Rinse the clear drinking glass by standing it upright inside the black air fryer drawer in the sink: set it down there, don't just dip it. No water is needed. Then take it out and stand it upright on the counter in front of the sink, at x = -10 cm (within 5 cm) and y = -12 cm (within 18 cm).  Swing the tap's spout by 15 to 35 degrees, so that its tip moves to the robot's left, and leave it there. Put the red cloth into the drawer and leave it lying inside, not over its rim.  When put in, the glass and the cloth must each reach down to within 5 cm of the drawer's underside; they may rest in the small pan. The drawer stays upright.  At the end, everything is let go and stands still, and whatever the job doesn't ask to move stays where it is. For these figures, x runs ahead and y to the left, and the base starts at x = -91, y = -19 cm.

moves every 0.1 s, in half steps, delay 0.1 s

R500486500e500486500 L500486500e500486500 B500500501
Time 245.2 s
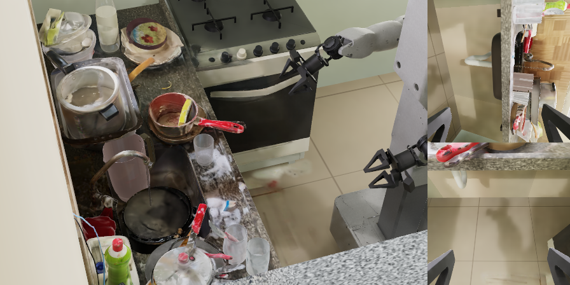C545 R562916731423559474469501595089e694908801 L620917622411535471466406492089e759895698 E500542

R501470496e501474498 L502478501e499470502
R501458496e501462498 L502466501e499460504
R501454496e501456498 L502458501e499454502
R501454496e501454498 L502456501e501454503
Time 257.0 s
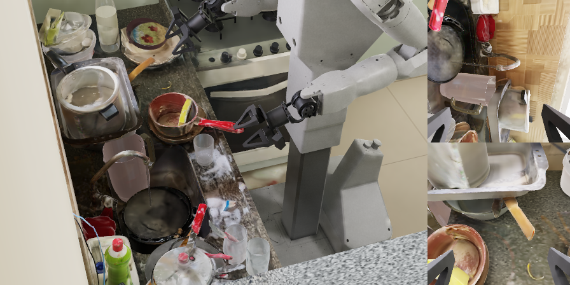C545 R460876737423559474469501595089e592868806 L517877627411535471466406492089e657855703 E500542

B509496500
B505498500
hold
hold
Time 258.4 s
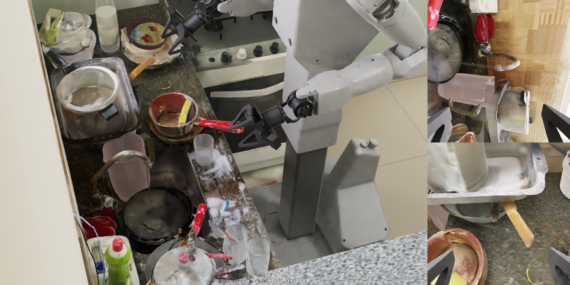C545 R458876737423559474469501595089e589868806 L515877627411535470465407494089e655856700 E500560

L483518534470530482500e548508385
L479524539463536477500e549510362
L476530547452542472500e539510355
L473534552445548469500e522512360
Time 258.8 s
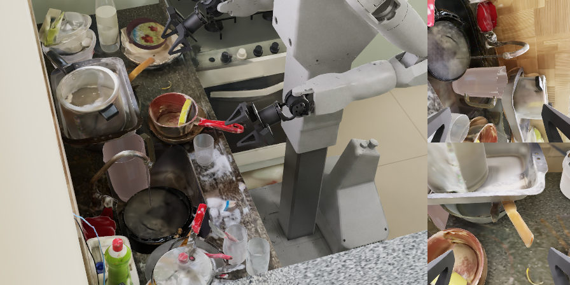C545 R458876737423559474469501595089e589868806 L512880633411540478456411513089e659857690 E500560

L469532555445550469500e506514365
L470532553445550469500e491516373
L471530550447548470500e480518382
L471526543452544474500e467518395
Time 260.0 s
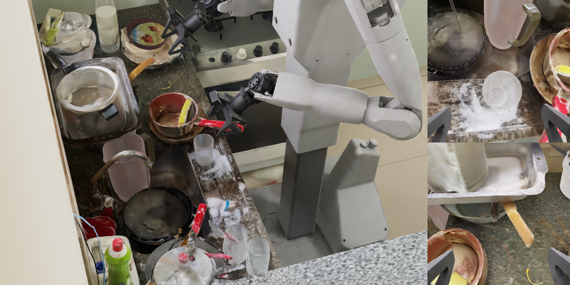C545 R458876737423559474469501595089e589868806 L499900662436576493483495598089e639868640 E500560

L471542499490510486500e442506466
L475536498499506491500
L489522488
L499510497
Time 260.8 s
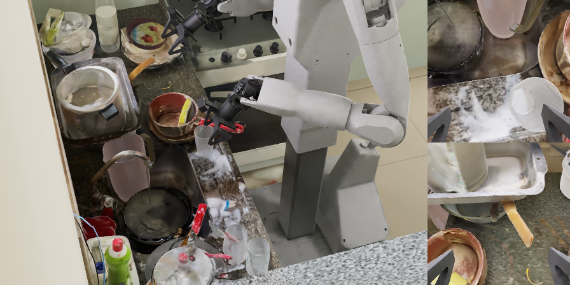C545 R458876737423559474469501595089e589868806 L494908661441581491487501599089e630870636 E500560

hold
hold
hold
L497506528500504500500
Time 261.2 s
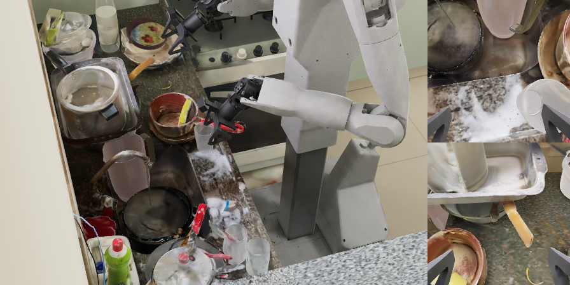C545 R458876737423559474469501595089e589868806 L494908661441581491487501599089e629870637 E500560

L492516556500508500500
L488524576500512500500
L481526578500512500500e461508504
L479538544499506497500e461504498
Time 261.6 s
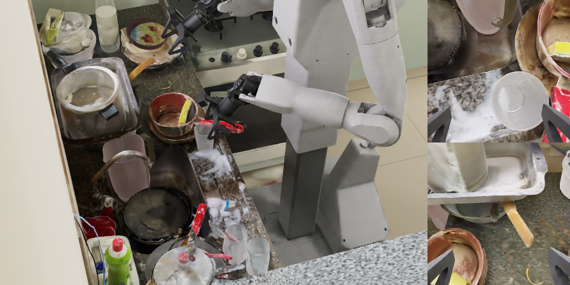C545 R458876737423559474469501595089e589868806 L493913676442581497495500600089e626871638 E500560

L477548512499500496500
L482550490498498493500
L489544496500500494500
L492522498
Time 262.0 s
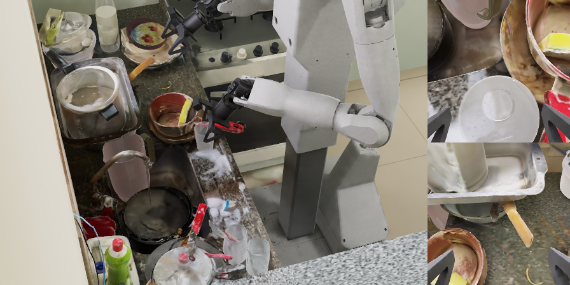C545 R458876737423559474469501595089e589868806 L490923677446584497495501600089e621872638 E500560

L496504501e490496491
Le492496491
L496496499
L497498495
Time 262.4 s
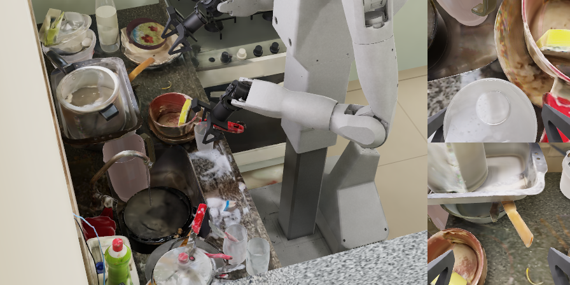C545 R458876737423559474469501595089e589868806 L490924679446584498496500600089e619872638 E500560

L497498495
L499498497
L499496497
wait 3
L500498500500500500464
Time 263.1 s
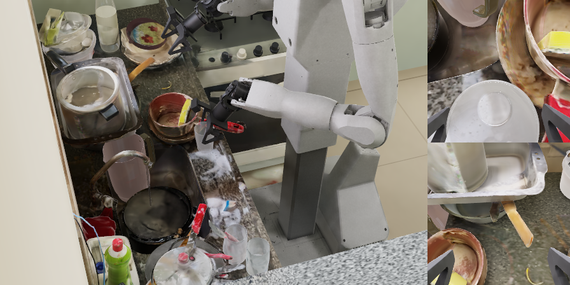C545 R458876737423559474469501595089e589868806 L490924678445584498496500600089e619872638 E500560

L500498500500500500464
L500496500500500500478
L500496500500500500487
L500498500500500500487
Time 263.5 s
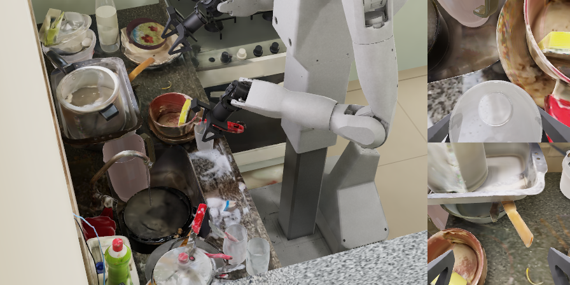C545 R458876737423559474469501595089e589868806 L490924678445584498496500600067e619872638 E500560

L500498500500500500487
L499468496
L497438491
L486438460499496502490
L476452438501492503490
L474478399500488500490e485484449
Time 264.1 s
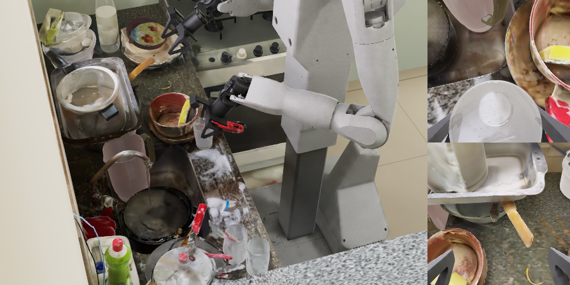C545 R458876737423559474469501595089e589868806 L488915671446584496493500600067e619871635 E500560

L471492377498484499490e482478431
L465494362497484501490
L462494357495482503490
L467496367497484501490
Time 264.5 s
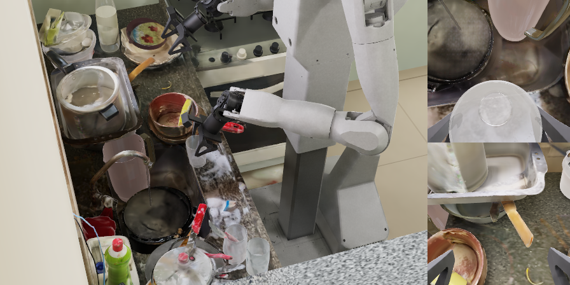C545 R458876737423559474469501595089e589868806 L482915644447584489481501598067e616868624 E500560

L469498376500484500490e475470435
L463508381500484500490e467468434
L457514374497484503490
L452552402495490503490
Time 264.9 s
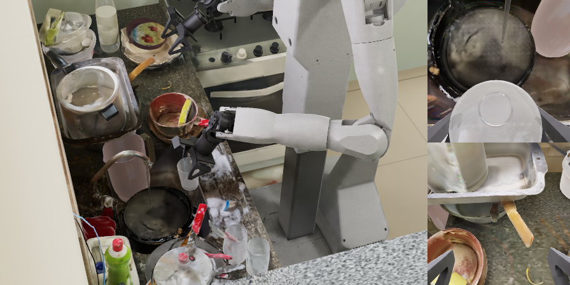C545 R457876737423559474469501595089e589868806 L476918621448584485471500596067e610865615 E500560

L453588445
L444608484e426498501
L435608492e415504516
L428582489
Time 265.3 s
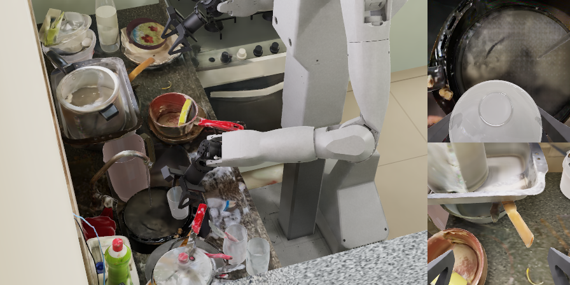C545 R457876737423559474469501595089e589868806 L468941614450585484470501596067e599864614 E500560

L425556486
L442534498
L466530501
L489526507
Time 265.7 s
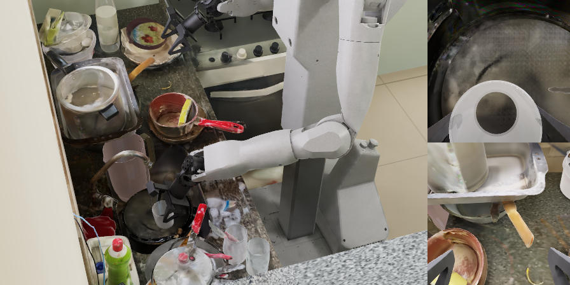C545 R457876737423559474469501595089e589868806 L456950611448584482469501595067e586865618 E500560

L496526507
L497512501500500500525
L493496502501500503525
L495496503500500500518
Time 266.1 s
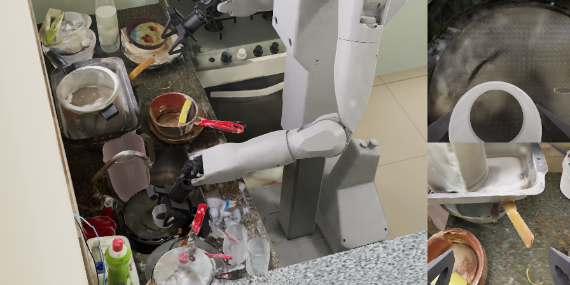C545 R457876737423559474469501595089e589868806 L456954612448584482469501595088e585865620 E500560

L501498504
L501498504
L501498504
hold
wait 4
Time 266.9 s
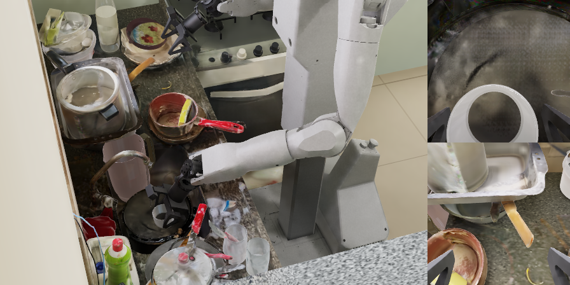C545 R457876737423559474469501595089e589868806 L456954612448584483469500595089e584865620 E500560

hold
L500496500500500500463
L500496500500500500463
L500498500500500500477
L500498500502500501487
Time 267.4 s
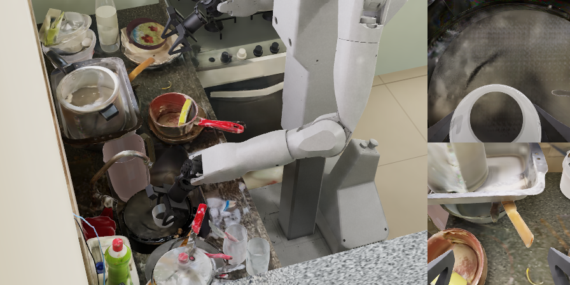C545 R457876737423559474469501595089e589868806 L456954612448584482469501595067e585865620 E500560

L499496502502500501487
L500496500500500500487
L504470499
L511444499
L532414506
L559404498
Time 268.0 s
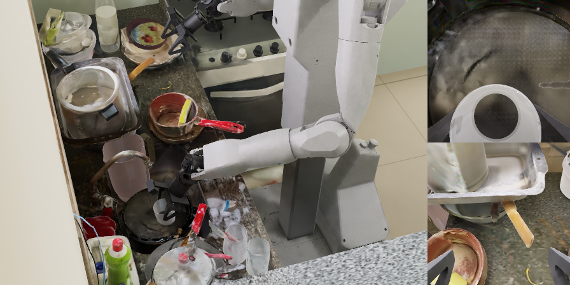C545 R457876737423559474469501595089e589868806 L459945614449584483469500595067e590865617 E500560

L568392499
L569394508
L560394528
L555394539
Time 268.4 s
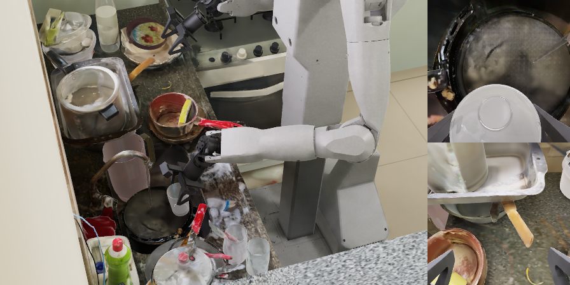C545 R457876737423559474469501595089e589868806 L472925614450585482469502595067e605863611 E500560

L555426570501506503490e552482481
L560460599501512503490e550484487
L564486613502514501490
L567490606500510500490
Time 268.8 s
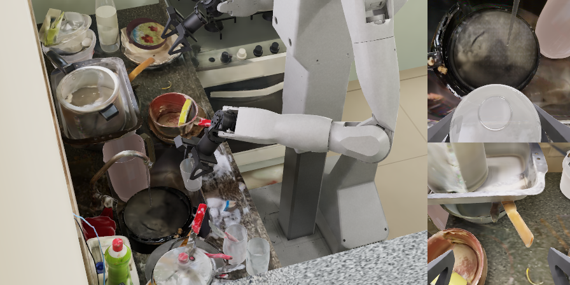C545 R457876737423559474469501595089e589868806 L483915631448584485475501597067e615861610 E500560

L557490603502510501490
L551488603503510503490
L535500572501506503490
L523514545499504502490
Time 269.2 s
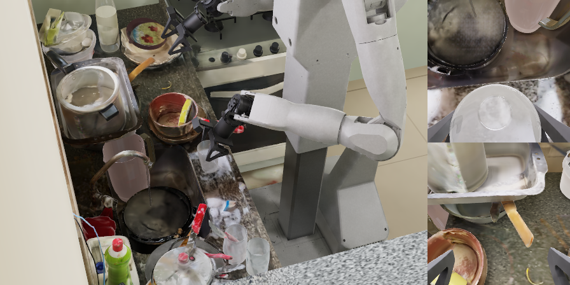C545 R457876737423559474469501595089e589868806 L494916651448585490481500598067e622862614 E500560

L506526519
L499532504
L497530497
L495522496
